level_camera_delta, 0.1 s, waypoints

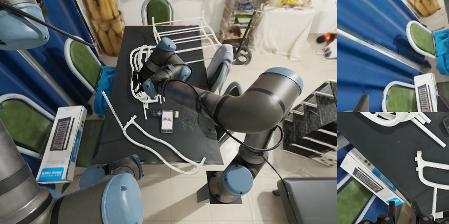R -177 721 577, -55 82 -14, 67 33 -66, 24. L -405 230 465, -53 65 54, 78 62 1, 88. Camera 972, 0 86 52, 100 0 0

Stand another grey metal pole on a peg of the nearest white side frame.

R506550584534488494501 L500500500500500501500
